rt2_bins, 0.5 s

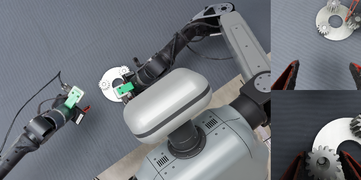R 279 14 48, 8 55 -83, 99 -15 0, 42. L 339 168 151, 17 -54 -82, -96 -29 0, 70. Camera 108 102 1301, 13 -10 -99, -60 -80 0

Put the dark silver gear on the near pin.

0 127 128 116 128 128 128 255 128 128 128 128 128 128 74
